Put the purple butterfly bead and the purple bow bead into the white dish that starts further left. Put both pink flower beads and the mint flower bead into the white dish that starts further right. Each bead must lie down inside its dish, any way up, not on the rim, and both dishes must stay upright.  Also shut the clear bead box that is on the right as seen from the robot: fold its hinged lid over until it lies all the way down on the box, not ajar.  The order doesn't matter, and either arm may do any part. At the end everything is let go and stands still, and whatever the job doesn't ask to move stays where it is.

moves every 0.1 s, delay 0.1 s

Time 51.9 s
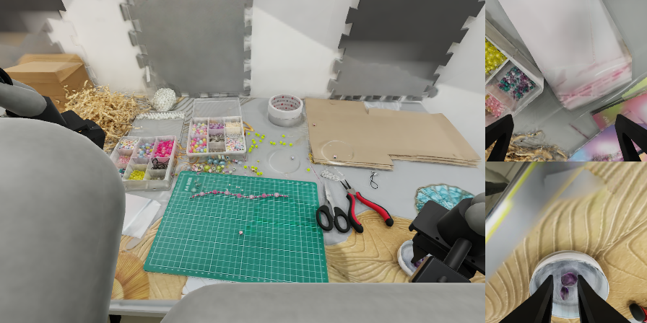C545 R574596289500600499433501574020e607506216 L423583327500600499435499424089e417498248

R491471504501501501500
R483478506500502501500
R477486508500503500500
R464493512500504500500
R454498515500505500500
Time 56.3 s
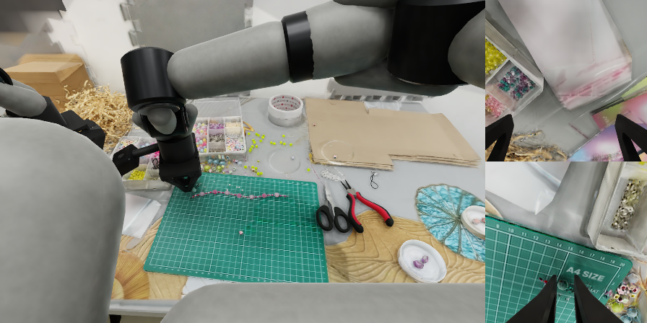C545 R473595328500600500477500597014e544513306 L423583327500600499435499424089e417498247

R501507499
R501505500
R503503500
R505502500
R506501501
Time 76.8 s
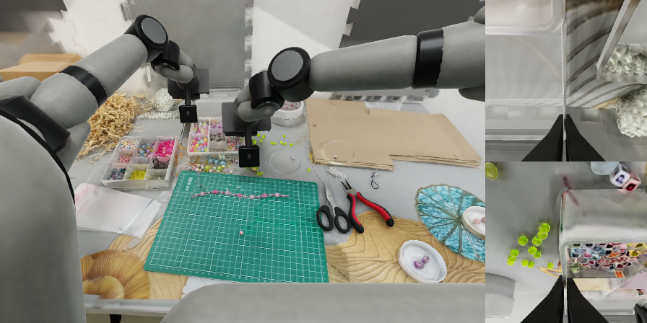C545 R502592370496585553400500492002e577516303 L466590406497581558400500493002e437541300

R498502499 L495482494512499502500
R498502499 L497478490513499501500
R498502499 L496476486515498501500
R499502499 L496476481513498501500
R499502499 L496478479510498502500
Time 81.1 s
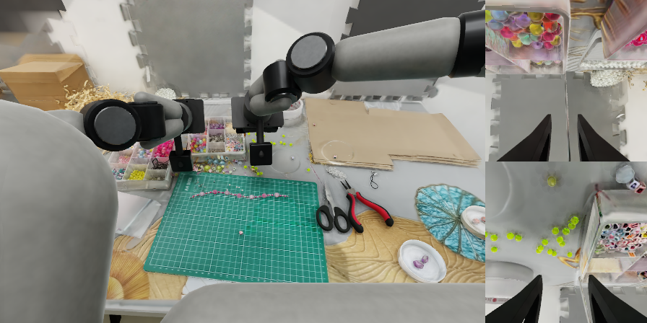C545 R509586365496585552400499493039e584510297 L468578369494553584400500493022e412525264

R546486497 L498509487493500500500
R541486499e527494476 L498514482490500501500
R528489498e520498483 L501516478487500500500
R519492500 L501516477486500500500e505485497
R509496501 L499515480485500501500e505486500
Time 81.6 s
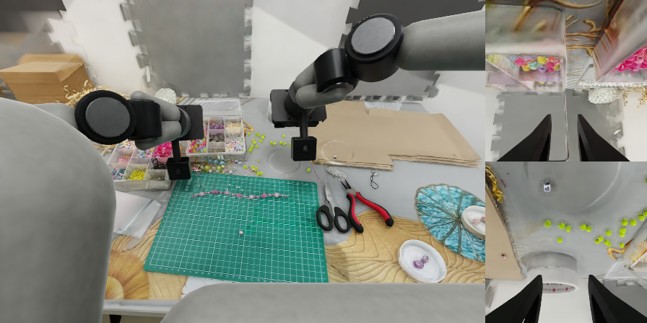C545 R526581363496586552400500494039e595506288 L468582363495564577400501493022e412522263

R502497501 L497511487486499501500
R500497501 L500504492489500500500
R500497501 L500508490489500500500
R499496502 L497504493492499501500
R500496502 L498501494494499501500
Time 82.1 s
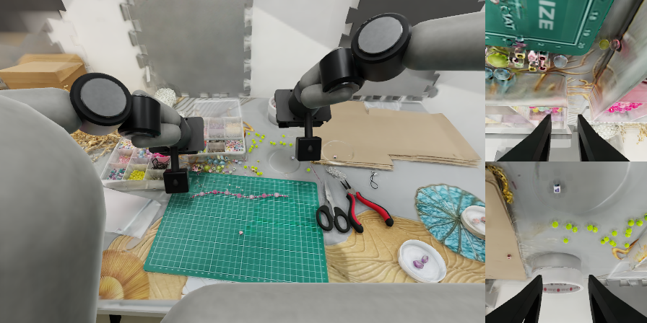C545 R528581363496586551400499494039e596506286 L469589354497581559400501494022e413519263

R500498501 L499499493497500501500e504490498
L498499492e504489495
L499497496
L499498500
L498500500
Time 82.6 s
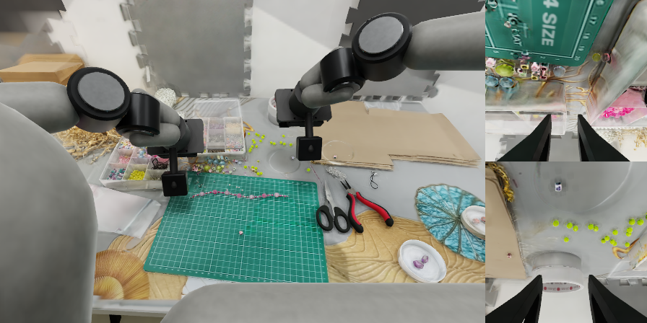C545 R529581363496585552400500493039e596506286 L469590351496584555400500493022e415516262

L498500500
L498500499
L498500499
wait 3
L500492496
L499483492499499500500
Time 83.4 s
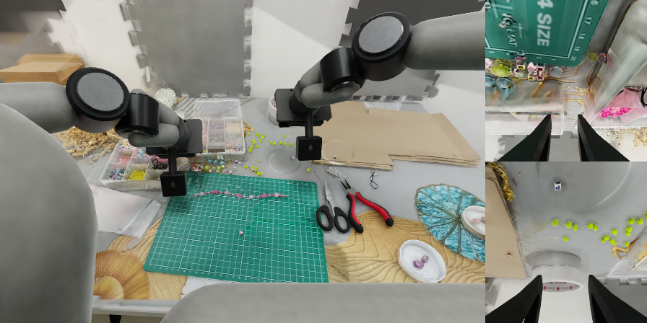C545 R529581363496585552400500493039e596506286 L468589351496584555400500493022e415515262

L491477487493497499522
L482478484487494499522
L469477486482490499513
L460480486478488499500
L468484490483491499500
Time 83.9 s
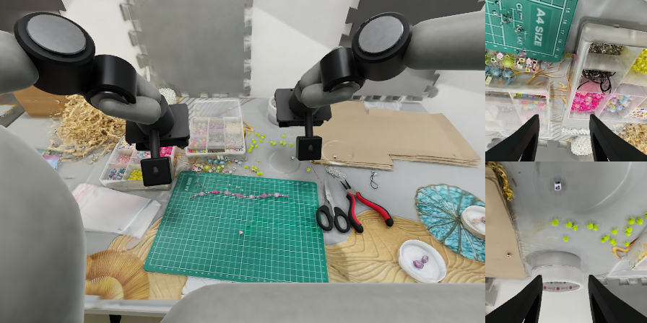C545 R529581363496585552400500493039e596506286 L462580342496594535401502484043e415508257

L480489494488494499500
L491496496494497500500
L498498501
L499499502
L499499502
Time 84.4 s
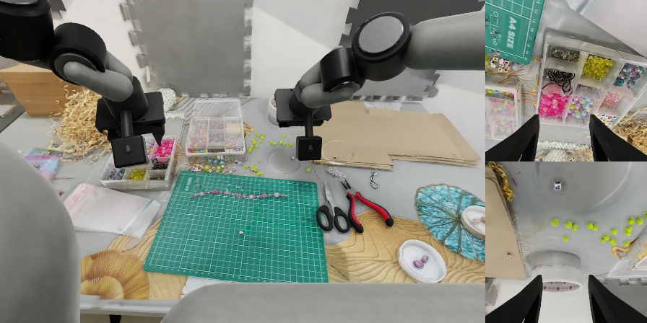C545 R529581363496585552400500493039e596506286 L454577339495598520403500475043e416507257

hold
hold
hold
hold
hold
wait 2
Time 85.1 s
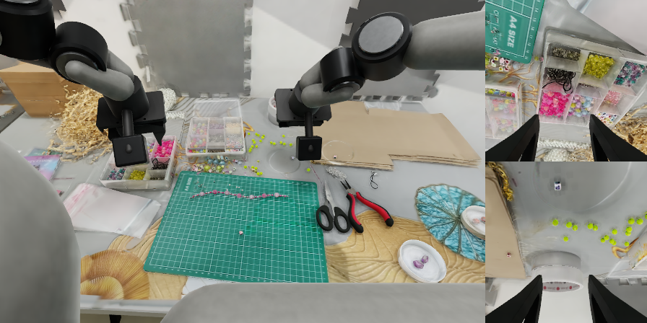C545 R529581363496585552400500493039e596506286 L455576340495598520403500475043e416507257

hold
hold
hold
hold
hold
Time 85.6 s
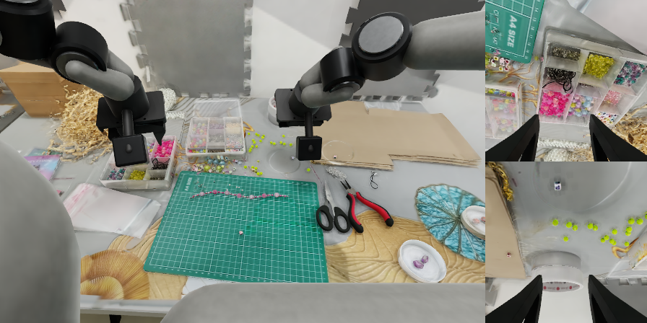C545 R529581363496585552400500493039e596506286 L455576340495598520403500475043e416507257

done
